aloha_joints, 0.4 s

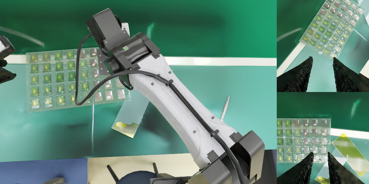R joints 33 107 91 -54 10 25, 377 -21 133, 37 3 -93, 9 -100 0, 32. L joints 19 99 85 -70 29 70, 343 265 149, 23 -43 -87, -80 -59 8, 45. Camera 131 -2 712, 26 -13 -96, -4 -99 12
[0.332, 1.733, 1.482, -1.224, 0.507, 1.218, 0.48, 0.572, 1.862, 1.595, -0.950, 0.176, 0.440, 0.34]

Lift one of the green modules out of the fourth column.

[0.322, 1.907, 1.581, -1.285, 0.583, 1.506, 0.47, 0.650, 2.086, 1.754, -0.884, 0.207, 0.527, 0.33]
